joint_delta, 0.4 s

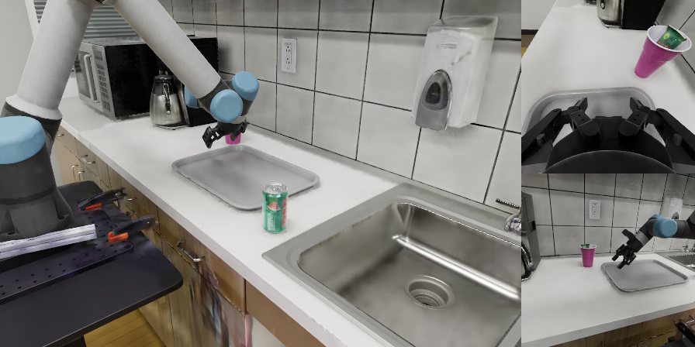R joints -196 -62 114 -136 -50 -105, 582 136 64, 11 64 -76, 99 -8 7, 85. Camera -69 -855 467, 59 70 -40, 77 -64 0

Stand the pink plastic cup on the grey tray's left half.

R494701221829746317501
